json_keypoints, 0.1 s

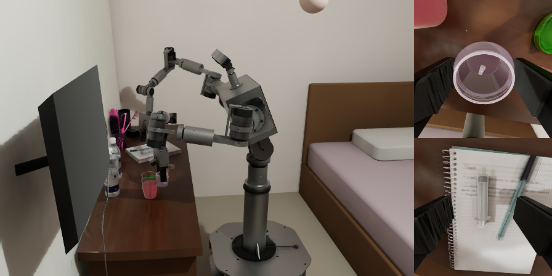R 609 -343 95, 12 8 -99, 53 -85 0, 71. L 524 60 61, -1 0 -100, 23 -97 0, 64. Base. Camera 495 1690 848, -11 -93 -34, -99 12 0
{"right": {"points": [594.0, -352.7, 213.8, 584.9, -304.5, 95.2, 633.1, -381.6, 95.0]}, "left": {"points": [524.5, 59.5, 181.2, 533.2, 18.9, 61.0, 514.3, 100.6, 61.3]}, "base": [0.0, 0.0, 0.000]}

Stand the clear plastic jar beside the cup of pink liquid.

{"right": {"points": [594.1, -352.7, 213.7, 584.7, -304.1, 95.0, 633.4, -382.2, 94.9]}, "left": {"points": [524.6, 59.1, 184.1, 533.1, 19.7, 64.2, 514.9, 98.1, 64.1]}}
